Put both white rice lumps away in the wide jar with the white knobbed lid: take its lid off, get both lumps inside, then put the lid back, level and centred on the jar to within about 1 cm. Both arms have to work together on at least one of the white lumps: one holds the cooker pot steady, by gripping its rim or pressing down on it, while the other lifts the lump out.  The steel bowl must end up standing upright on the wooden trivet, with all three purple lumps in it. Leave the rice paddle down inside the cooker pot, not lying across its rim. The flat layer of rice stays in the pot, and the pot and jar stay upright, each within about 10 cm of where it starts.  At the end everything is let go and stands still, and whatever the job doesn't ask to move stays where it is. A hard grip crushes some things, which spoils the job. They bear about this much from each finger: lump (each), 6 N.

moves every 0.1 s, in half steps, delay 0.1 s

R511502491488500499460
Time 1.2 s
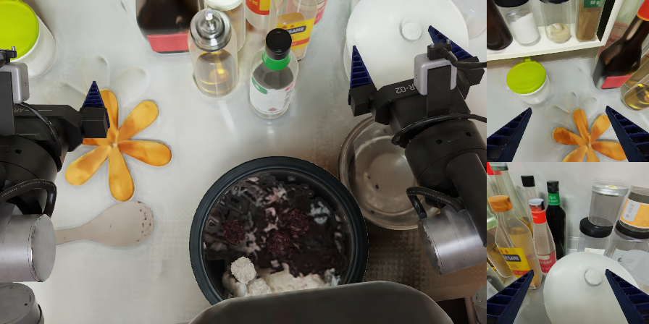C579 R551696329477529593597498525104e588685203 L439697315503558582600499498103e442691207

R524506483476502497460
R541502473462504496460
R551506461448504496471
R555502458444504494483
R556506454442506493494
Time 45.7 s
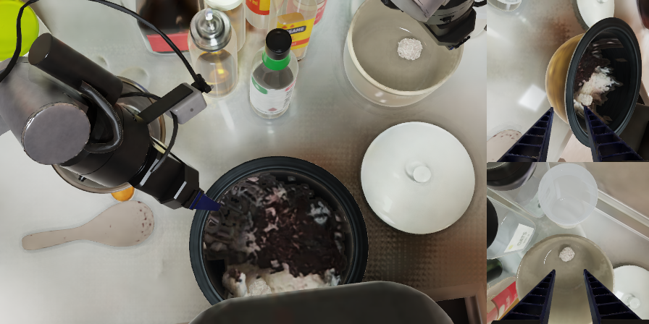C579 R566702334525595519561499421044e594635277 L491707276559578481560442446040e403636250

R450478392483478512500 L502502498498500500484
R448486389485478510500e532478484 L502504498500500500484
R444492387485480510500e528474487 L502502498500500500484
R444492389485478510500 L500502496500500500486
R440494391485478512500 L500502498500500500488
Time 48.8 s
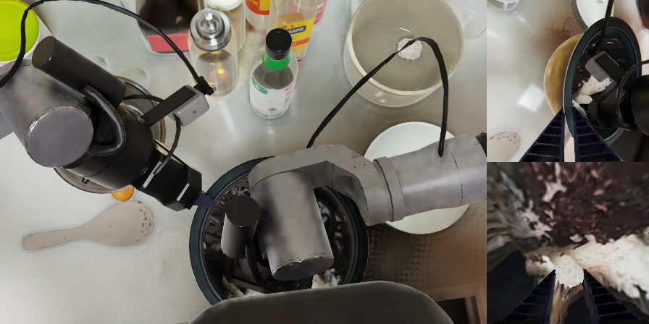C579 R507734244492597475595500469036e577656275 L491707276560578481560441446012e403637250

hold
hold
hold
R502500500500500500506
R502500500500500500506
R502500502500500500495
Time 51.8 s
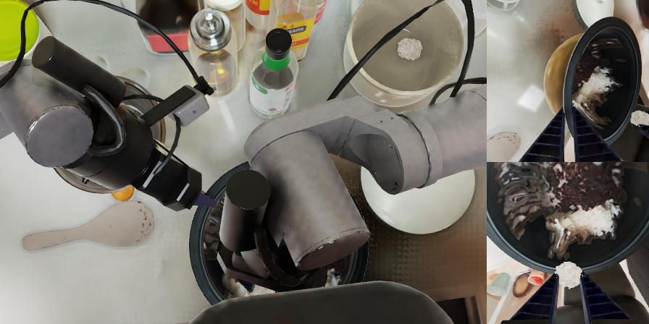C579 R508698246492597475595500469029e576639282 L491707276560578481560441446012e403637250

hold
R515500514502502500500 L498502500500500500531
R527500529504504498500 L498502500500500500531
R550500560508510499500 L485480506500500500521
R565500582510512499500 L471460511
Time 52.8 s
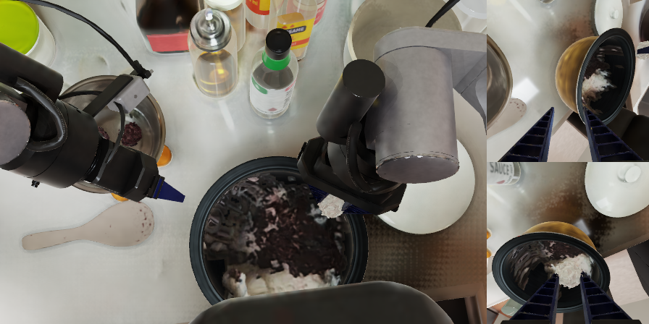C579 R533698278490599491589505455029e602631272 L475700277560580491577440481042e393627239

R574502607514518498500 L428510478468424514500
R566502612512518499500 L428512478468426512500e471466432
R559504617512518499500 L428512480466426512500e479468435
R549506620512518499500 L430514482466424512500
R542508624514518500500 L429518486468424514500
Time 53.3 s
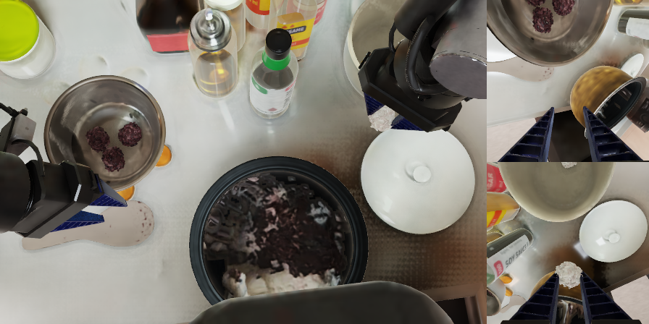C579 R548698305491600504583510445029e608627268 L457703272552586504574453548042e386617223

R532508626514518500500 L428524482468426514500
R530510626512518499500 L429524484468426512500
R524538607510516499500 L429526486468424512500
R524568589508514499500 L429528488468424514500
R515600546504506498500 L437534489468426514500
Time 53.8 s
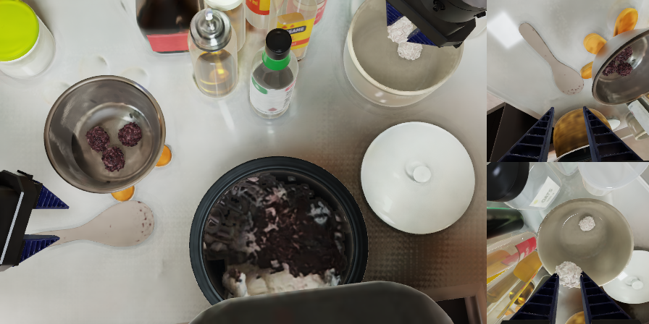C579 R556704335492598517574517435029e601631273 L438710269535593508523483596042e385611215

R508614515 L443538489468428512500
R503612494e476564495 L464548494481460506500
R503598494e477560493 L480556498496490502500
R500576496 L492536497
R500560498 L498510498
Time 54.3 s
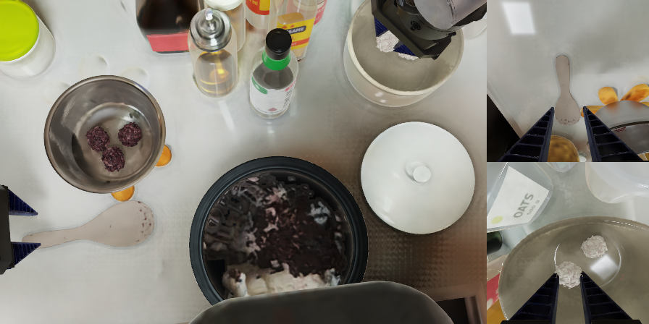C579 R557729340493598519574517435029e594644274 L428721267525597504485500599042e385614216

R502532498498502500514
R502512496498500500514
R500502498500500500509
hold
hold
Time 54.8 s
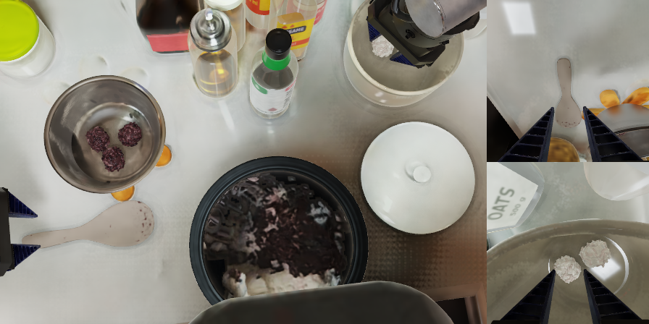C579 R557734339493598518573517434042e593647274 L428721267525597504485500599042e385615216

hold
hold
R500476500 L504520498
R500450500 L507542495500496500500
R498408504 L506558487498494500500
R496382502 L505562489498494500500
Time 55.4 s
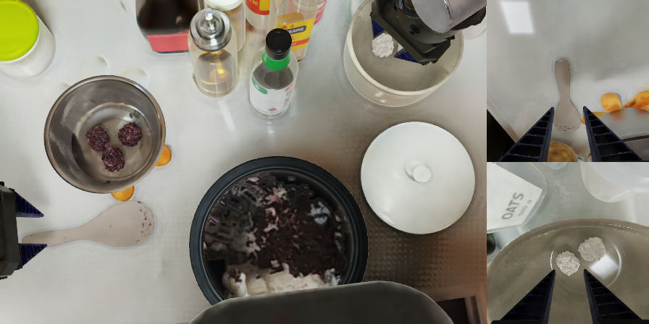C579 R558728339494598518573517433042e595644273 L429727267525597505484499599042e385617218

R497372494502496500500 L503554492
R500376482502494500500 L499544492
R508422449510458499500 L496528496
R513462423521422496500e584484433 L496518496
R520498392519410494500e590488414 L496508498500500500460
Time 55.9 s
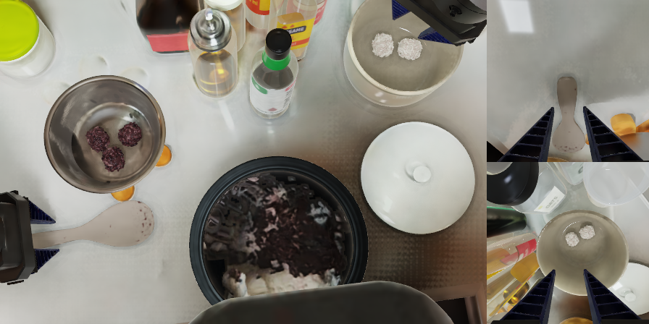C579 R560701332490597522585519452042e606630269 L430737266526597505482500598042e385624220

R519504387521410494500 L496504496500500500460
R521508384519412494500 L496502496498500500473
R520508379519412494500 L496502496498500502478
R521516388519412494500 L496502498500500502478
R520526392517412494500 L498502498500500500478
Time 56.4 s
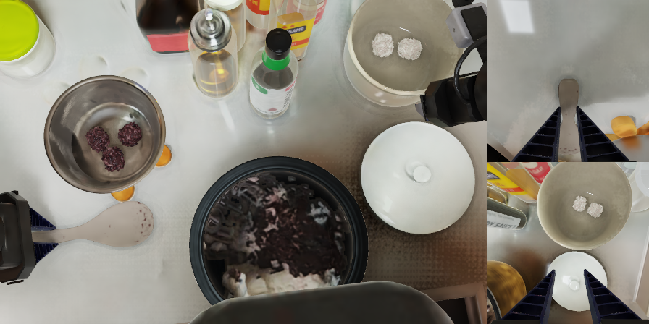C579 R565702305474593527592515536042e625619245 L429738266525597505482500598023e385625220

R516550415517414494500 L498502496
R514570433517416494500 L498502496
R507570455512434497500 L498502496
R507562477508454497500 L498502496
R503536492504478498500 L498502496
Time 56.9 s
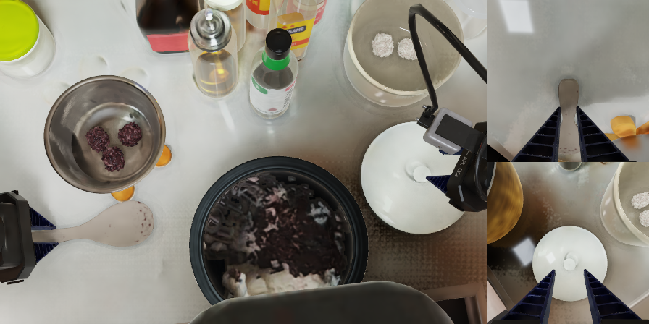C579 R568715288462591518544501590042e627610236 L429738266526596505482499598023e385625220

R502512496 L498502496
L498502496
L498502496
L498502496
L498502496
L498502496
L498502496
L498502496
L498502496
L498502496
L498502496
L498502496
R500522502 L498480496
R500542502 L498458496
R500550498 L501416506
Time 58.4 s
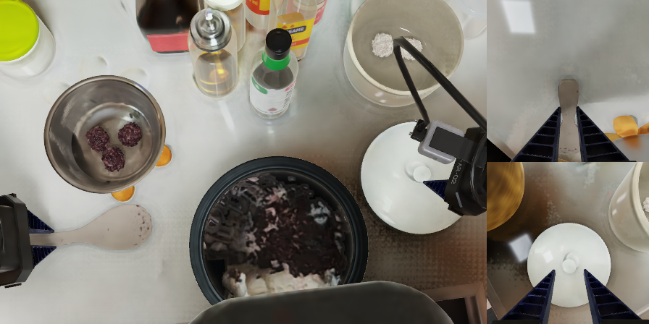C579 R568721288461591517539500592042e628616237 L429735265525597504482501598023e385622219

R502548498 L505388511
R502542498 L511374511
R502536500 L517372506
R500518502500500500460 L549388497498500504490
R500504500500500500460 L577404493493500505490
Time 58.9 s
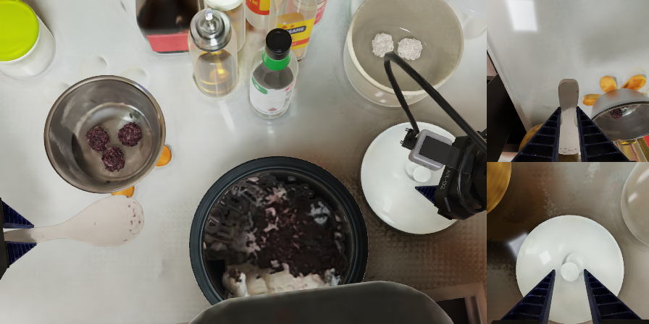C579 R568732288461591516539500592029e628626237 L432705264524597502479503598023e386608215

R500500502502500500471 L607434484491504505490
R498500502502500500474 L619462481489502507490
R500500500500500500474 L628474476487502507490
R500500500500498500474 L625476480487502507490e540572627
L621478480487504507490e559568632
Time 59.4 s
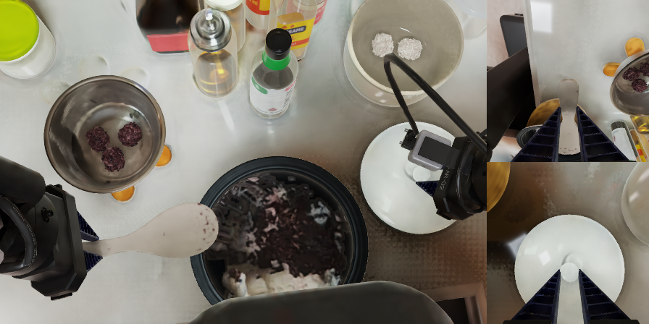C579 R568732288461591517539500592026e628626237 L458696259518598491476513596023e389613229

L617480479489502505490
L586484488493502505490
L557488490496502504490
L527494497
L508496501
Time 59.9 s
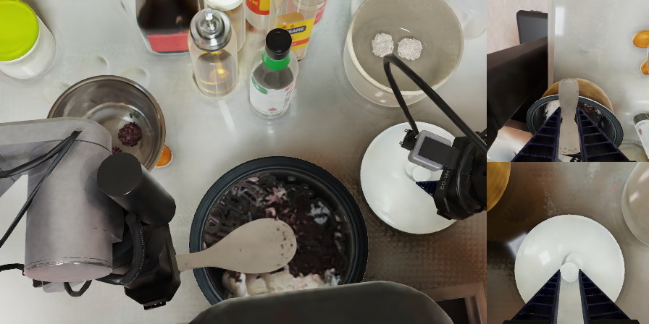C579 R568732288461591517539500592026e628626237 L480693254513598483476520595023e405623254

hold
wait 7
R500474500 L518510502497500512490
R500450500 L534520506495500524490
R497406506 L559536513491500539490
R495380506 L574548519490498551490
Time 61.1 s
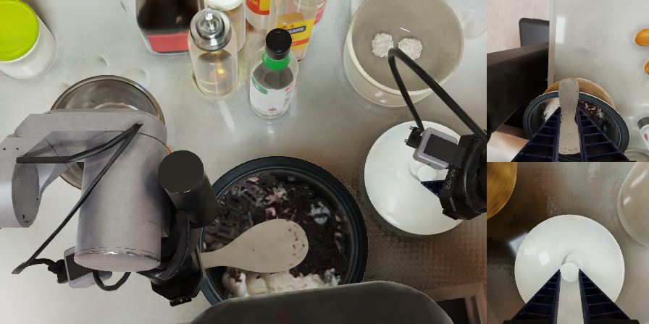C579 R569723287461591515540501592026e627617237 L487696255497598479472520594023e421625263

R492368517 L568552518491498547490
R492372521502500500490 L551552516493496540490
R486416567502536498490 L529554511498496520490e586500506
R482462609504572498490 L519556506500498502490e532500502
R470484636504586502490 L505550507502500498490
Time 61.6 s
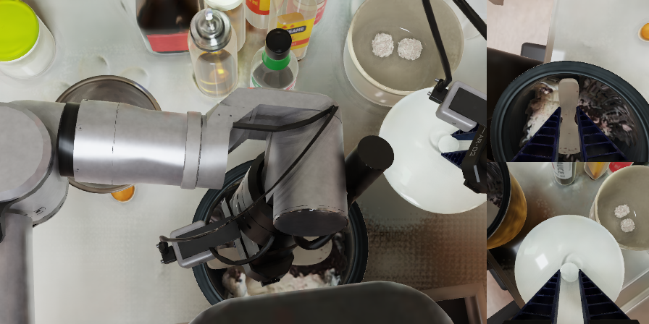C579 R568700294465592521553501585026e624603237 L500708258473593474466517593023e453629273

R470484656506594501490e479662594 L504546500500500496490
R468486661506596501490e446652617 L500528498500500498520
R466486659506594503490e415618625 L498510498500500500520
R473502610504562502490 L502502498500500500517
R486522567502538500490
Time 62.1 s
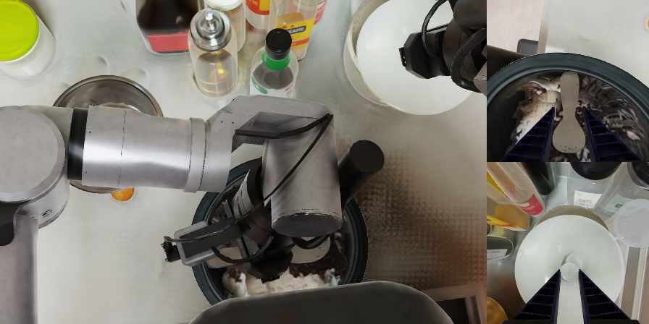C579 R561699331491591541598500520026e615634259 L500715259475593474467516593042e453631273

R497532530500518498490
R497528512 Le502488502
R500520504 Le502488502
R500514502
R500504504502500502518
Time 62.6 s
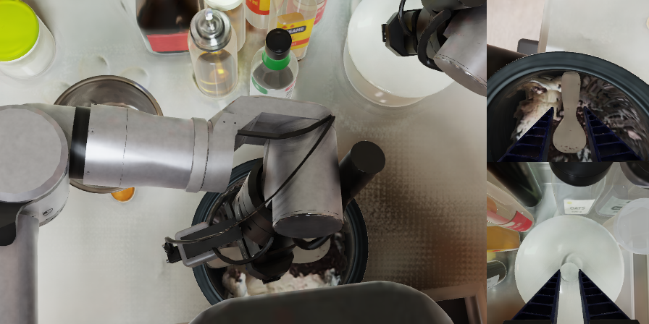C579 R561706334496591541599499513026e610639264 L501715259475593474467516593042e454630273

R500498502502500502518
R502496502500502500515
hold
hold
hold
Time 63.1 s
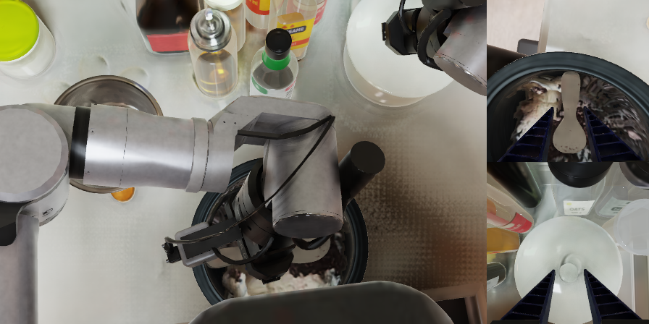C579 R561706335495591542599499512043e610639264 L501715258475593474467516593042e454630273

R498478498 L505478507
R498456498 L511456513
R501432488 L504438521
R503424470 L491430523
R504434468 L453430525
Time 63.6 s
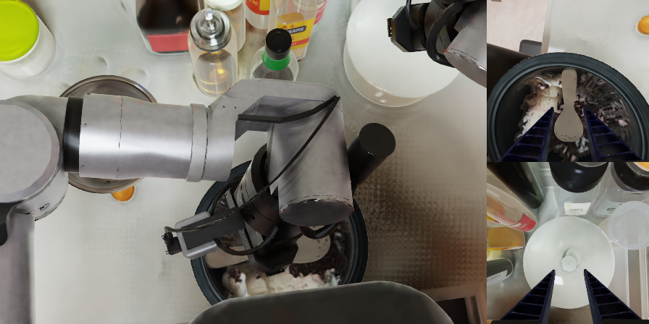C579 R561697332495591541599500511043e611636264 L501706261474593474467517593042e452624273

R503448472 L421434525
R502472484 L407442524e413442484
R500488498 L411444520e420440477
L429458518
L450470510
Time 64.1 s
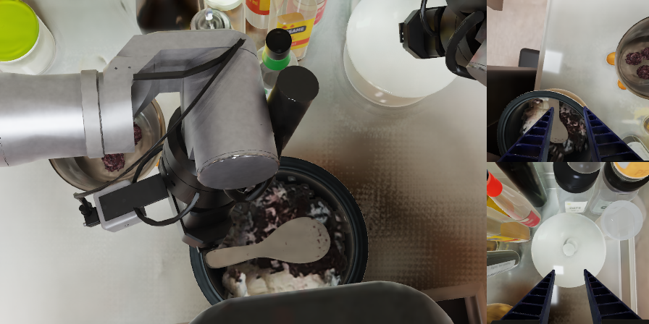C579 R562689327495591541599500512043e614631262 L481690267475593474467517593042e435612270

L477486503
L494496501e496486496
Le502488498
hold
hold
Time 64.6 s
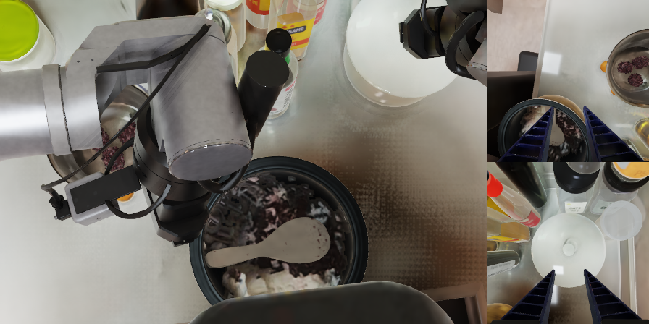C579 R562689327495591542599500512043e614631262 L476688268475593474467516593042e431609268

hold
hold
hold
hold
hold
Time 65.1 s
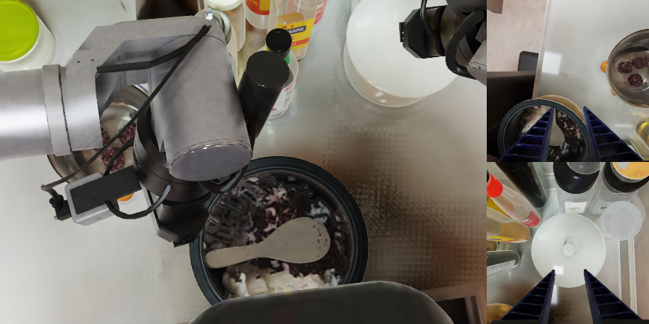C579 R562689327495591542599500512043e614631262 L476688268475593474467516593042e431609268

hold
hold
hold
hold
hold
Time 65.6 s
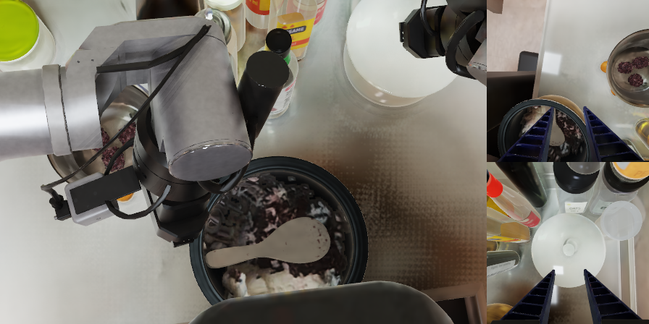C579 R562689327495591542599500512043e614631262 L476688268475593474467516593042e431609268

hold
hold
hold
hold
hold
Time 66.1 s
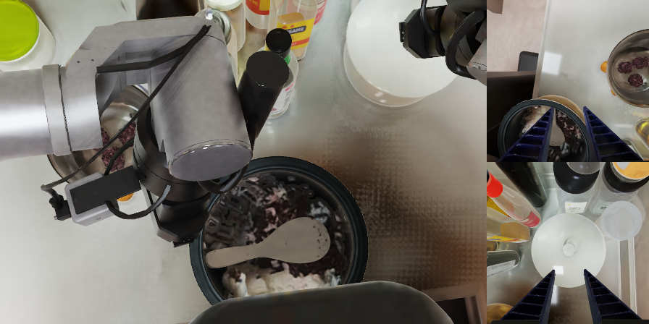C579 R562689327495591542599500512043e614631262 L476688268475593474467516593042e431609268

done
